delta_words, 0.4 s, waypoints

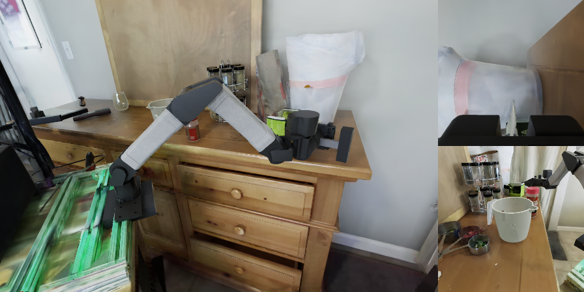R 272 281 662, 63 0 78, 2 100 -2, 4. Camera 355, -4 46 89, 100 8 0

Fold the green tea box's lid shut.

R left 12 up 15 near 6 tipnear 15 cw 6 tipright 13 close 4
